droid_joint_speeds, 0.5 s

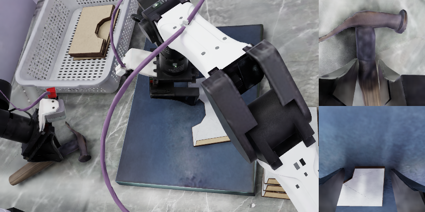R joints 38 139 123 -67 -15 -60, 373 10 40, -6 29 -96, 99 17 -1, 72. L joints 18 91 48 -54 30 77, 217 320 23, 7 -51 -85, -85 -49 22, 30. Camera -19 -189 717, 43 33 -84, 13 -95 -30

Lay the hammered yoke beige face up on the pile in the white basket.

[0.00, 0.00, 0.01, 0.00, 0.00, 0.00, 0.16, -0.01, 0.00, 0.00, 0.01, 0.00, -0.01, 1.00]
